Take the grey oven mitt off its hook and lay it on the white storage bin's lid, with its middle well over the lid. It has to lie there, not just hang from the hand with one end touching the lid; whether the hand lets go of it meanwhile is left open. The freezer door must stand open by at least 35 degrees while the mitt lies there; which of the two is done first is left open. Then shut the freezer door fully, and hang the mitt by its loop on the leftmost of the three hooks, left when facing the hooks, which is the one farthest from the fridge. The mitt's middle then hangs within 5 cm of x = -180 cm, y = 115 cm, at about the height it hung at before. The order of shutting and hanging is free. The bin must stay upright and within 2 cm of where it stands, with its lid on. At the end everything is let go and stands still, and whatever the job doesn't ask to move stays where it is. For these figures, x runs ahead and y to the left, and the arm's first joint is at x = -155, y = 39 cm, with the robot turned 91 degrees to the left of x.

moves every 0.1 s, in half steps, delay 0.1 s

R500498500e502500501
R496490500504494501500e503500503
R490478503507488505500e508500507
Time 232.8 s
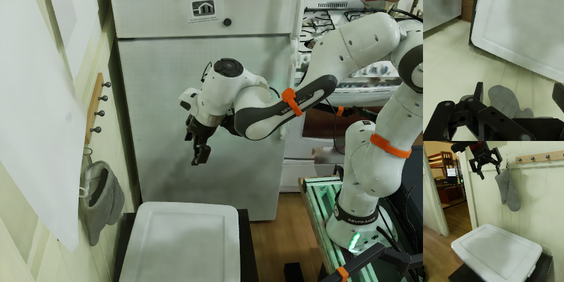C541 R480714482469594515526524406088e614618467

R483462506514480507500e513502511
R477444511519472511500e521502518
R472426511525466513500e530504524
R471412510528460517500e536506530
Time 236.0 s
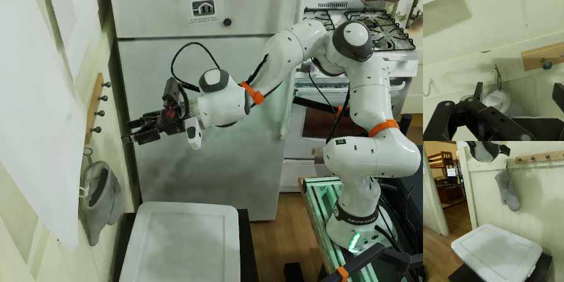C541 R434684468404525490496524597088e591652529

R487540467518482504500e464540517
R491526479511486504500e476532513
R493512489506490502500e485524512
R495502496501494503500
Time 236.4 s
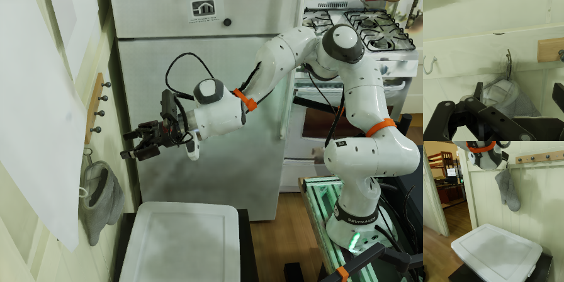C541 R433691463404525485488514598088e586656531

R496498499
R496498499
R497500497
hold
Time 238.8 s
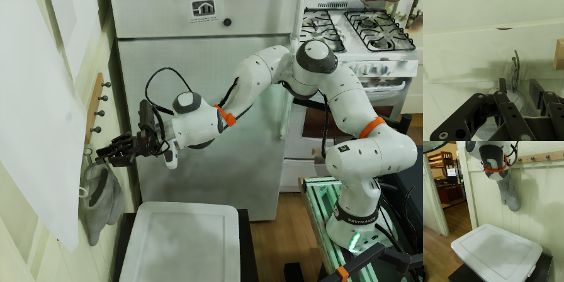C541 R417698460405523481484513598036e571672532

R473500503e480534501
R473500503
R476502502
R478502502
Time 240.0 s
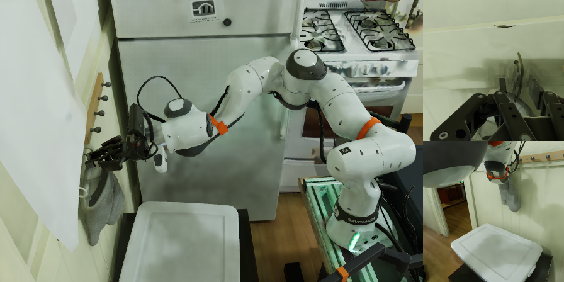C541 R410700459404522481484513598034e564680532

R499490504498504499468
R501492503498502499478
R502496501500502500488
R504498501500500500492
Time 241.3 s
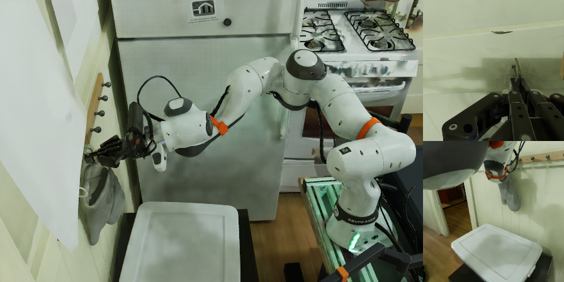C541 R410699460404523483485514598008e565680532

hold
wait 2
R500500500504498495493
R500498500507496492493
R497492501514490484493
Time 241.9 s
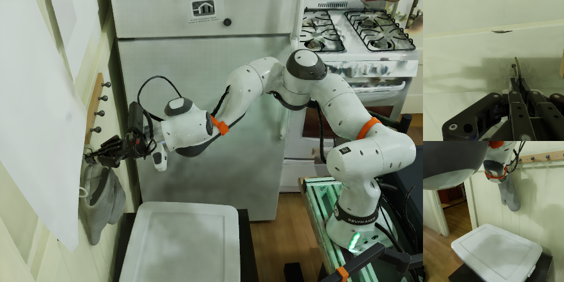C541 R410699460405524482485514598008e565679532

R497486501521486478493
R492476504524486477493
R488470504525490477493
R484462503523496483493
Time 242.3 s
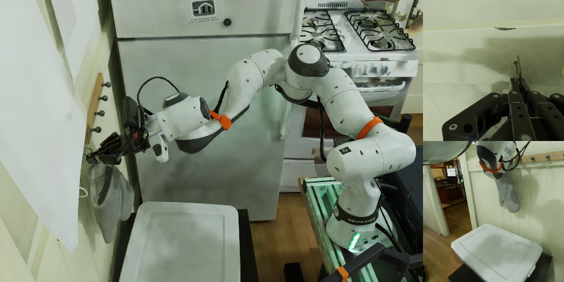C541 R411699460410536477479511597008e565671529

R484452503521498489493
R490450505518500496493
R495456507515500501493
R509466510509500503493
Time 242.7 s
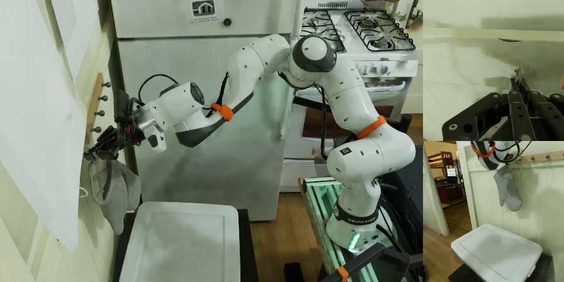C541 R411696460414546479479505598008e566658522

R519474511506500507493
R538482514504500506493
R549486516
R567488521503504499493
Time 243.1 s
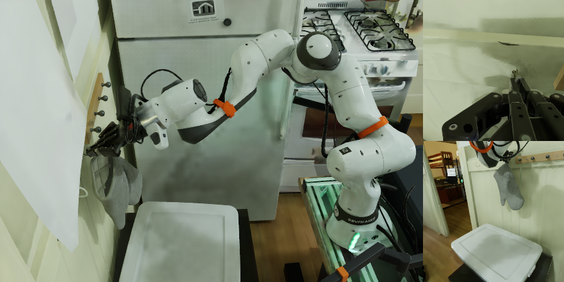C541 R413694461413546480478502598008e568654520

R576492524502508494493
R563492521502508494493e561442484
R560496518501510492493e558438475
R553498513502510490493
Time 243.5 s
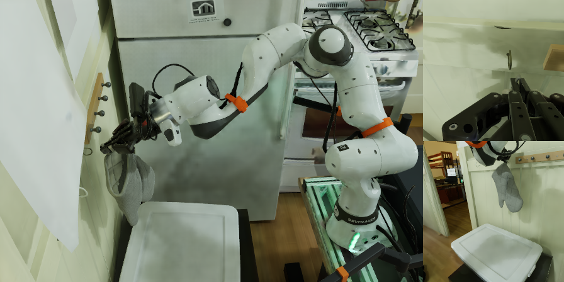C541 R422694464414548481480502598008e577650522

R546500513502512490493
R540498513503512491493
R532498512503510492493
R524496511502508494493
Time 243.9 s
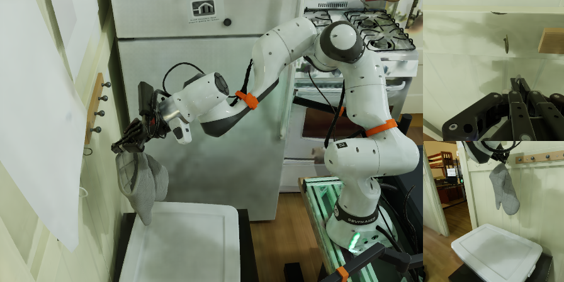C541 R429695466416552484483504599008e583645520

R518496509502508494493
R515494510503508497493
R515492510503506497493
R515492510503506497493
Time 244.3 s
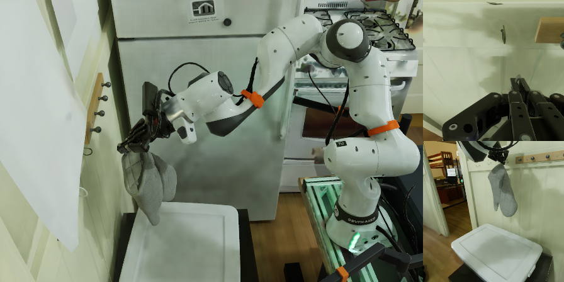C541 R433696467418555486486505599008e586642519

R512492509503506497493
R506490507
R500488504
R497488503
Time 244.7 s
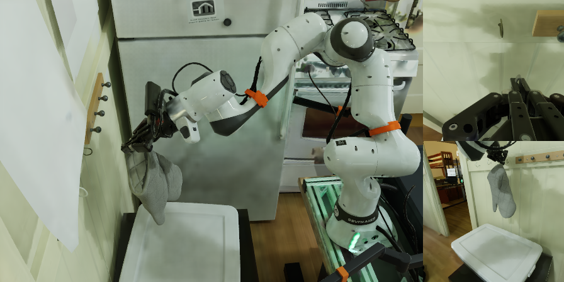C541 R435696467419557487488505599008e588641518

R495486502
R494486504
R494486504
R495488502
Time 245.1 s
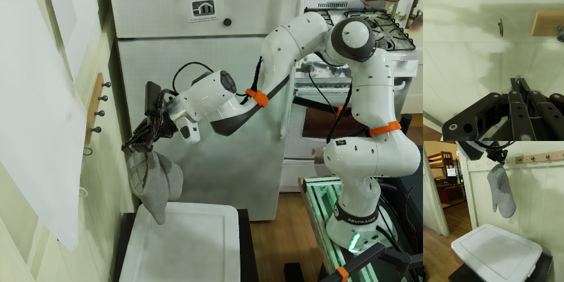C541 R435696467419557488488504599008e588640517

R495490502
R496492500
R496494499
R498496499
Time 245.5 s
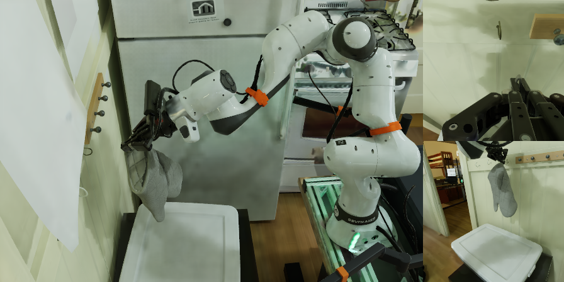C541 R435695468418557490489502599008e589639516

hold
hold
hold
hold
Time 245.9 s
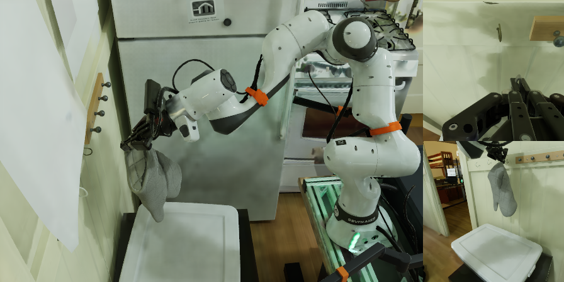C541 R435694468418556489489503599008e589638516

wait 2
R499506502496500499493e497504503
R499518504491502495493e493508508
R495538507481508489493e485514512
R492562510468512482493e476524519
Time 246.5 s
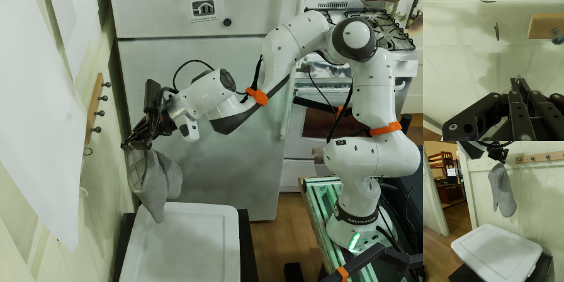C541 R435696469419557489491506599008e588639516

R490588509456516475493e464534523
R488610508447520470493e455546530
R488632510438524466493e446556536
R488652508431530462493e438568541
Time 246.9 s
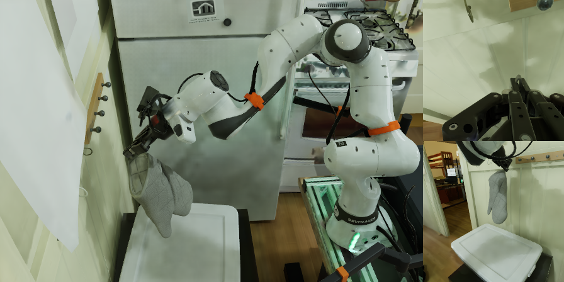C541 R434708474425564485504526596008e585641517

R491676507428534458493e432578541
R498696506426540453493e428584539
R506714502426544451493e423590535
R516728502431546449493e421592528
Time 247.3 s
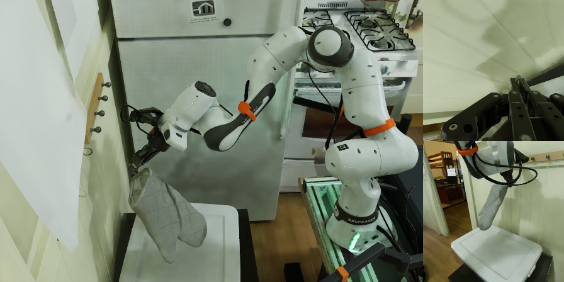C541 R434734481436573477532553578008e577648520

R529738502436550449493e421594522
R541744505442552449493e422592514
R554742505450552450493e424590508
R566734507459550451493e429586501
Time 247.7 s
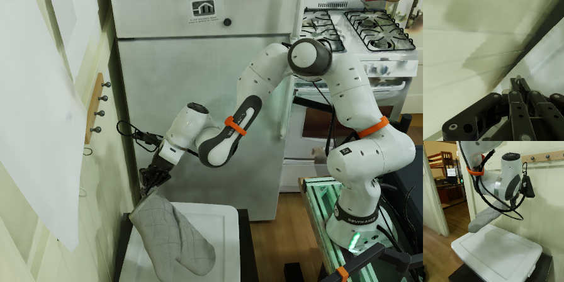C541 R440768488448580470566560545008e567659523

R574720508466548453493e434580495
R578700508473544458493e440572490
R577678505480538463493e447564489
R571650499484530468493e454556487
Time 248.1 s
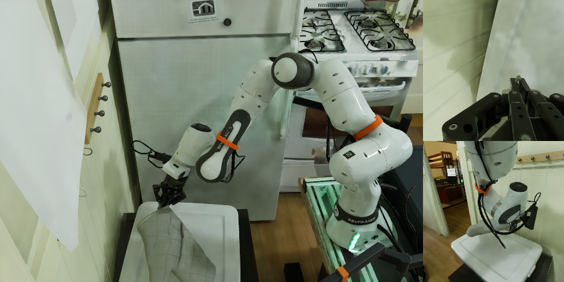C541 R451798496458586470587547514008e560668523

R560620488488522474493e462546488
R543586477492512482493e470536489
R527556467493502489493e479528492
R515536459494496493493
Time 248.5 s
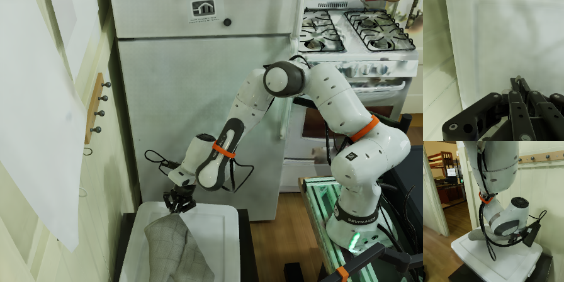C541 R459813501463589472593538498008e556672522

R512528455496494494493
R510526455496492494493
R511526453496492494493
R513526454496492494493
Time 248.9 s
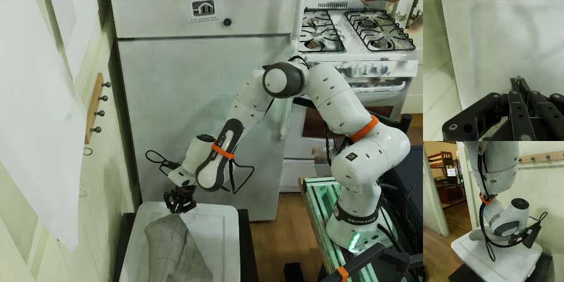C541 R459814502464589473593537496008e555673521

R513526460495492496493
R512520473497494497493
R509512488
R504504500
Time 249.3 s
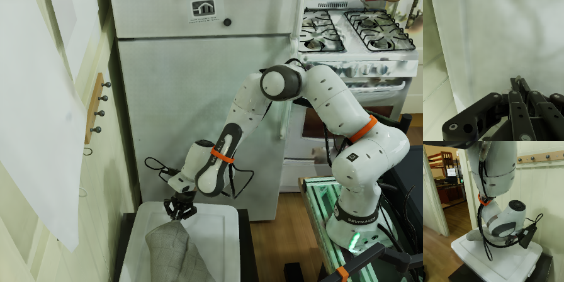C541 R460817496466589470594535498008e553675521

R500498504
R500496504
R499496502
R501496503
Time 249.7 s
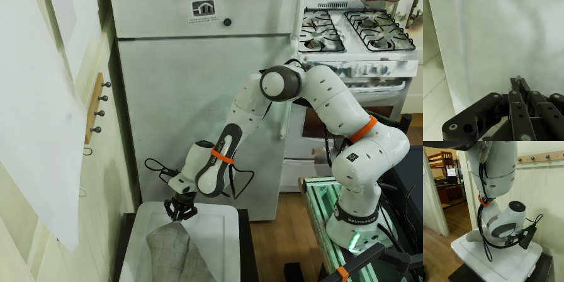C541 R461818496466589470594535499008e553675521

R502496501
R502496501
R502496501
R502496501
R501496498
R501496498
R501496498
R501496498
R501496498
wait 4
R503512499
R503526499
R503552499
R502576501
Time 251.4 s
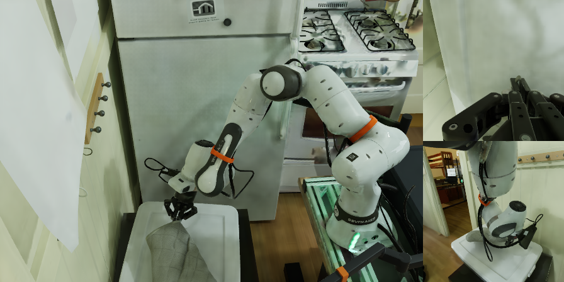C541 R461818496467589470594535499008e553676521

R497586501
R489586500
R482572502
R478560501
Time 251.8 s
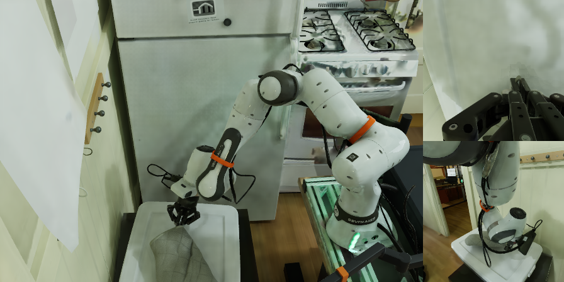C541 R463826496469589468594533499008e552681522

R480544503504502506493
R482532504504502506493
R483526505505502504493
R485522505
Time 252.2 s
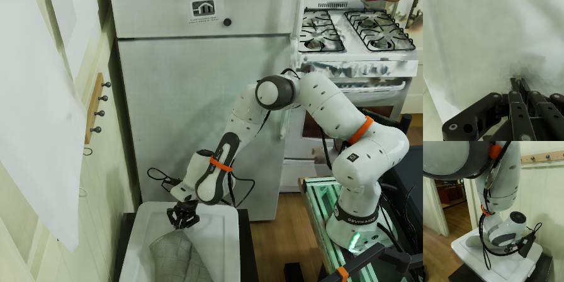C541 R463829496468589468594533499008e551685522

R486522503505500504515
R486522503503500503515
R489520502503500503513
R494520500
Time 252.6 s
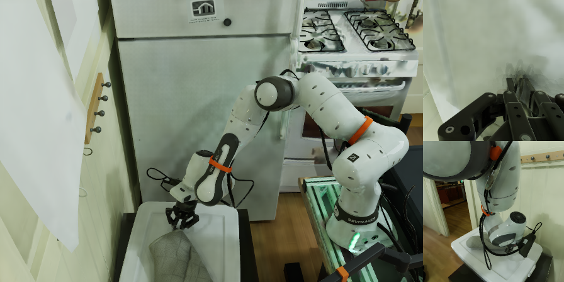C541 R461829496467589469594534499020e551685522

R499520502
R499520502
R499520502
R499520502
R499520502
R499520502
R499520502
R499520502
R501512503
R503506503
R509484510
R515462516
R510432519500502500540
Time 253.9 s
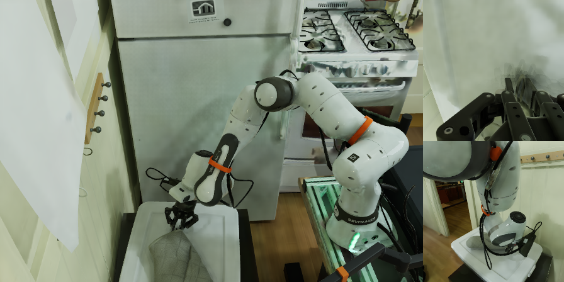C541 R461829496467589469594535499022e551685522

R507402515500500500540
R505396508501500498537
R511404500500500496527
R519432494498500493518
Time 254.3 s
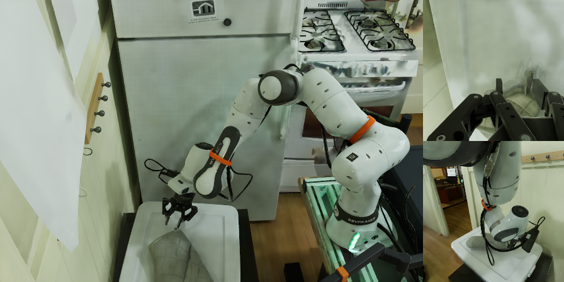C541 R458820499464588470593538499049e553680522

R524456492498500493508
R526474493496500492500
R524484492496502494500
R522484493496502494500
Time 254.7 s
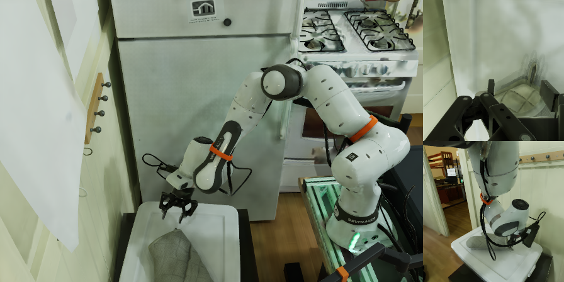C541 R458815499465589471593537500062e554675521

R519484494496502494500
R517484495
R511486498
R506490500
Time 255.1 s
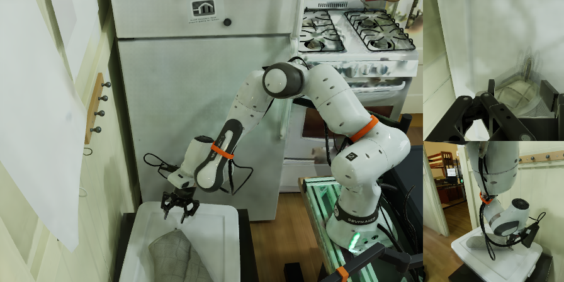C541 R460814499466589469594535499062e555673522

R503496499
hold
hold
R496504499
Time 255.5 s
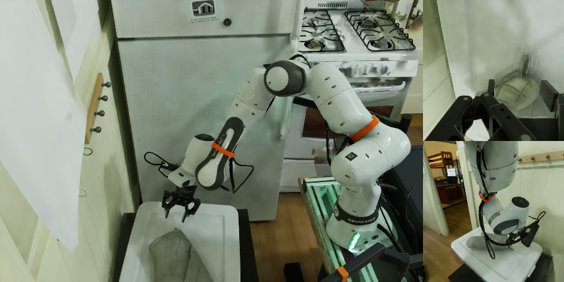C541 R461813499467589469594534499062e556672522

R496504500
R496502500
R496502500
R496502500
R496502500
R496502500
R496502500
R496502500
R496502500
R496504500
R496504500
R498504499
R498504499
R500504500
R500504500
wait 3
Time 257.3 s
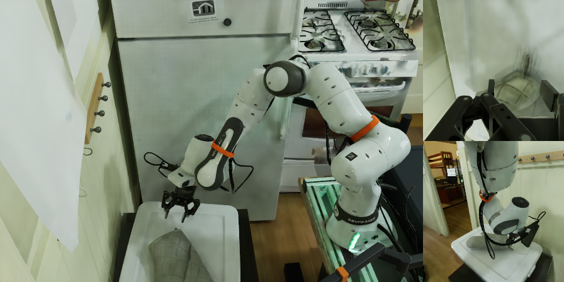C541 R461813498467589469594534499062e556672522

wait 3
R500498500e502498501
R502492501499500502500e509498505
R503484499497498503500e517496513
R503470497494498504500e530494524
R504454495490496505500e546492536
R510440497487494506500e564490547
R515426501487492506500e580488555
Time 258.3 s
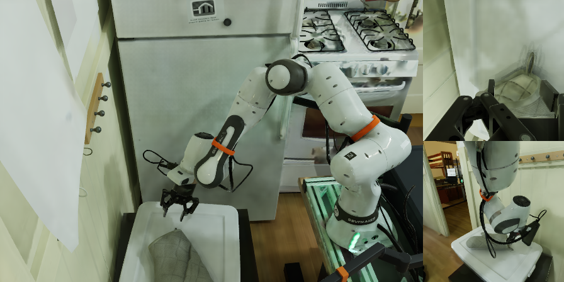C541 R459810498465588467593536499062e559672524

R519412507488492508500e596486559
R523398513490492509500e608484559
R526386522491492512500e620480557
R531374533497492514500e631478551
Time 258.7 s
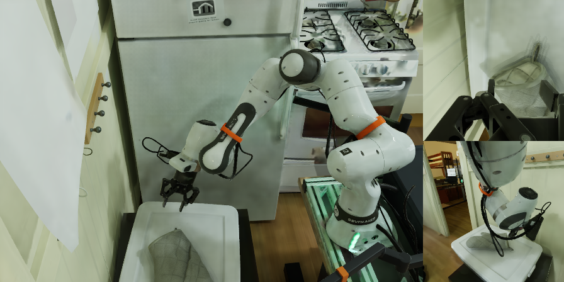C541 R460797501463585462591541502062e570669531

R536364547501492515500e642476544
R545358562507494515500e651476537
R556352578516494514500e661474526
R568350593523496513500e668472513
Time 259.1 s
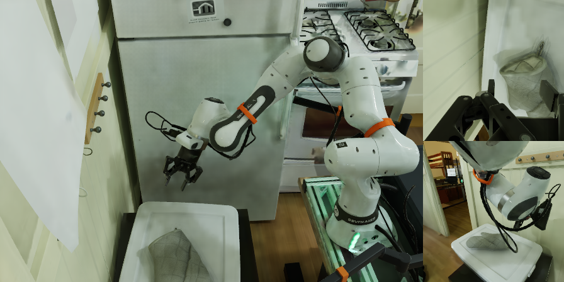C541 R462777510457582462587549507062e589666537

R582350607529500513500e673472498
R594352620536504511500e676472484
R610356630544508508500e676472467
R624360638552512504500e674472451
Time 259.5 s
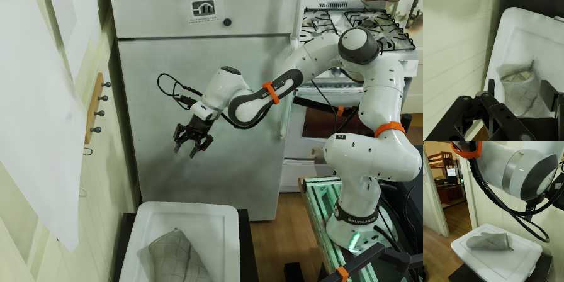C541 R472753530451584476583553517062e613661536

R636364644557516502500e669470435
R650366647563520498500e662470419
R665368648566526495500e652472405
R674368646568532489500e642472393
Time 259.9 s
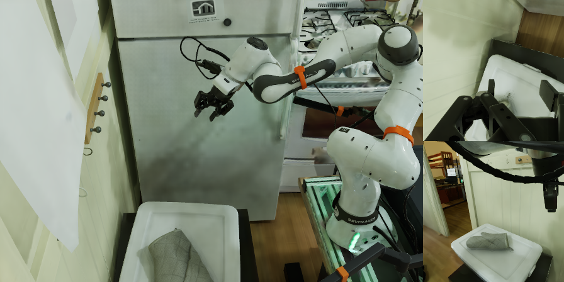C541 R490731555449586506584547527062e636656527

R685368639569536487500e629474382
R691368628569538485500e613474373
R694368615568542483500e598476368
R695368600567544480500e584478367
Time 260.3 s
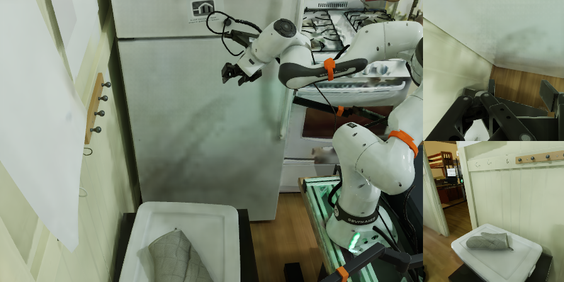C541 R516708579459580544591532528062e654651511

R689368583565544479500e568480367
R681372565563542481500e554482371
R670378548558542481500e541484377
R656388532553540483500e532488384
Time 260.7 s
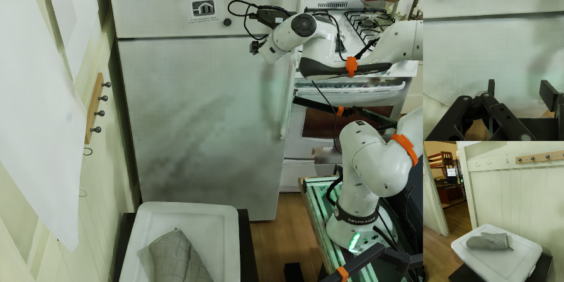C541 R544687594479563575598514516062e664648493

R640398520549536484500e524490396
R620410510543532486500e517492408
R599426503536526488500e512494421
R576444496531522492500e508496437
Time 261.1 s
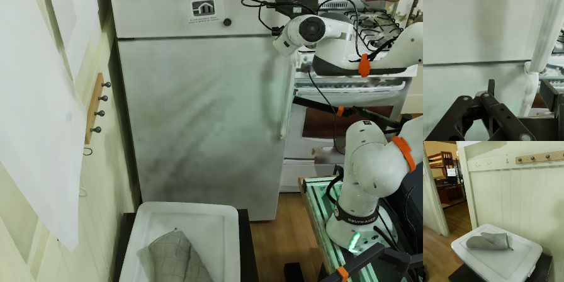C541 R564670599497545589600502502062e667645479

R554464492523516496500e506500455
R531482490515510499500e504502472
R518492492510506502500
R514498492508506501500
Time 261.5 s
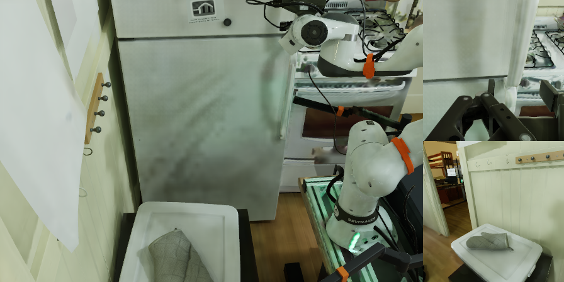C541 R571665599504538593600499496062e668645473

R512498492508506503500
R512498492508506503500
R511498493508506503500
R509500493506504502500
R508500495
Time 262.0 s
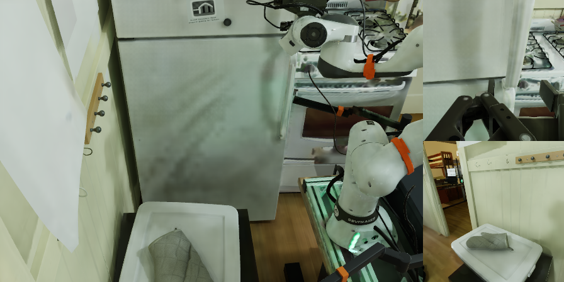C541 R571664599505536593600499494062e668645472

R505500498
hold
hold
hold
